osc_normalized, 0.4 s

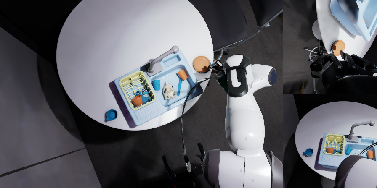R 662 -307 61, 45 26 -85, 74 43 52, 34. Camera 485 161 1145, 16 -6 -99, -33 -94 0

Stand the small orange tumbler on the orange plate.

[-0.002, 0.022, 0.296, -0.320, 0.132, 0.285, 0.02]
